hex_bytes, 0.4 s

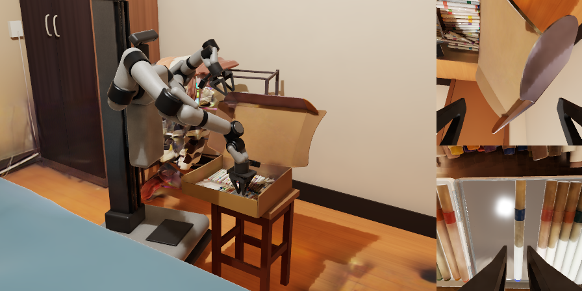R 91 788 1630, 1 100 2, 81 0 -58, 19. L 47 471 1998, 53 82 -21, 37 1 93, 89. Camera 829, 0 34 94, 100 0 0

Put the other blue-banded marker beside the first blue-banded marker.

8037FC827800800800C66800800800800800800020
